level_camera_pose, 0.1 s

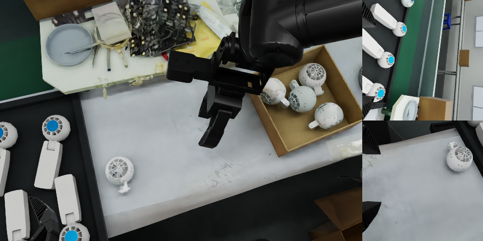R 50 792 235, -27 91 -32, 4 35 94, 70. L -308 689 65, -47 30 83, 87 -2 50, 94. Camera 889, 0 95 31, 100 0 0
R512698309473591468504535594070 L423672266453530583587498550094

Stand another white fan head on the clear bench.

R537696318491593465510536593070
